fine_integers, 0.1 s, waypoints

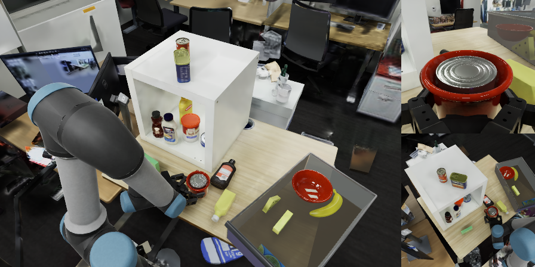R 399 -48 56, 77 -58 -28, -60 -80 0, 77. Camera -135 -339 975, 62 32 -71, 46 -89 0
39893,-4828,5608,21342,-7105,15990,7716

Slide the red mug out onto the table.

39406,-5264,4867,21351,-7107,15963,3714
